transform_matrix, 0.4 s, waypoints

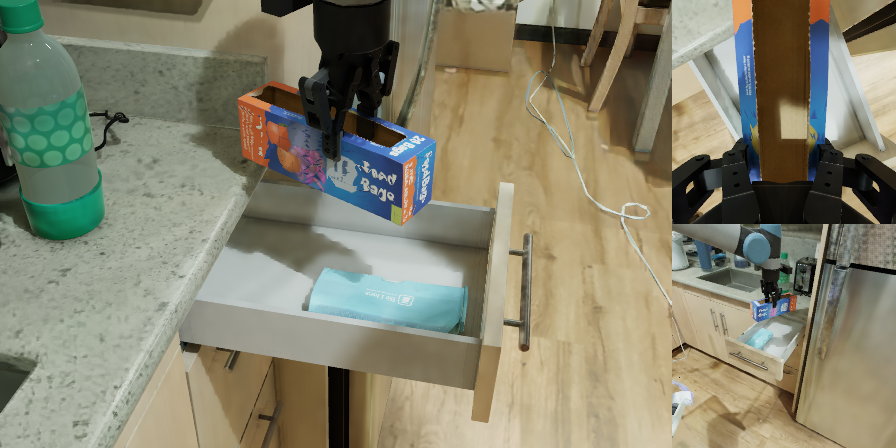R 611 -171 100, 0 0 -100, -24 -97 0, 48. Camera 327 478 511, 34 -73 -60, -91 -42 0
matrix: 0.971 -0.240 -0.001 0.611 -0.240 -0.971 0.003 -0.171 -0.002 -0.003 -1.000 0.100; gripper: 0.048

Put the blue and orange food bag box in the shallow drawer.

matrix: 0.979 0.202 0.004 0.585 0.202 -0.979 -0.002 -0.251 0.003 0.003 -1.000 0.010; gripper: 0.008
